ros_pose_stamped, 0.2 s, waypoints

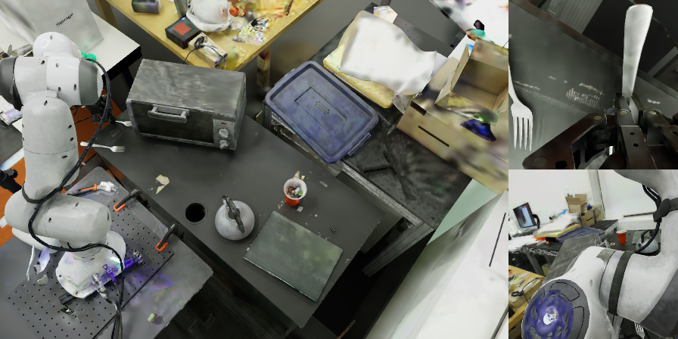R 361 398 27, 16 -31 -94, 85 53 -3, 8. Camera 58 -586 1299, 35 29 -89, 64 -77 0
pose: {position: {x: 0.3605, y: 0.3975, z: 0.0273}, orientation: {x: 0.475, y: 0.862, z: -0.098, w: 0.146}}
gripper: {position: 0.0082}

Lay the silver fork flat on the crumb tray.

pose: {position: {x: 0.3614, y: 0.4142, z: 0.0763}, orientation: {x: 0.484, y: 0.856, z: -0.091, w: 0.157}}
gripper: {position: 0.0001}
